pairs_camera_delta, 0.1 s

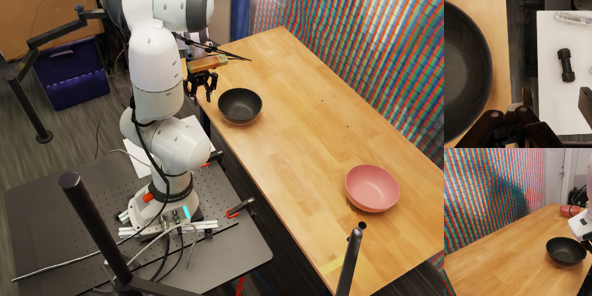R -73 -172 1365, 10 86 51, -90 29 -32, 42. Camera 1079, 0 -62 -79

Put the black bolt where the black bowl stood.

position x=-19 y=+14 z=+0 rotation rx=-0.9 ry=+0.4 rz=-4.8 grip=-1
